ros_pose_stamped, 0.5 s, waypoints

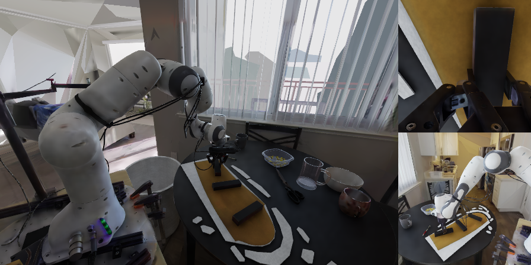R 636 141 26, 1 -1 -100, -83 56 -1, 37. Camera 57 -507 627, 52 76 -39, 83 -56 0
pose: {position: {x: 0.6361, y: 0.1410, z: 0.0259}, orientation: {x: -0.472, y: 0.882, z: -0.004, w: 0.002}}
gripper: {position: 0.0372}

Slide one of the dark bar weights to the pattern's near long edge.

pose: {position: {x: 0.5902, y: 0.1607, z: 0.0283}, orientation: {x: -0.525, y: 0.851, z: -0.002, w: -0.001}}
gripper: {position: 0.0001}
